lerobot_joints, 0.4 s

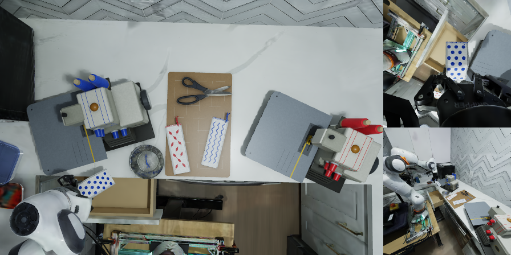R joints 26 -23 14 -133 5 110 89, 325 284 179, -2 -1 -100, 80 60 -2, 66. Camera 536 -60 1147, 3 0 -100, 7 -100 0
{"j1.pos": 26.1, "j2.pos": -23.4, "j3.pos": 13.8, "j4.pos": -132.9, "j5.pos": 5.0, "j6.pos": 109.9, "j7.pos": 89.4, "grip.pos": 74}

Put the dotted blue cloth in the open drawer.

{"j1.pos": 23.3, "j2.pos": -36.2, "j3.pos": 19.0, "j4.pos": -158.4, "j5.pos": 12.7, "j6.pos": 124.4, "j7.pos": 116.3, "grip.pos": 29}
